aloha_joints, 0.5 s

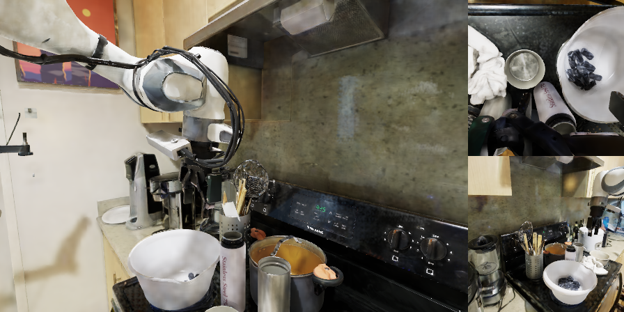R joints 3 -22 -5 -136 7 113 -3, 423 17 314, -5 12 -99, 5 99 11, 79. Camera 141 -452 509, 64 76 -13, 76 -65 -1
[0.054, -0.377, -0.080, -2.381, 0.126, 1.970, -0.047, 1.00]

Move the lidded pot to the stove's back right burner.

[0.049, -0.076, -0.093, -2.100, 0.087, 2.016, -0.064, 1.00]
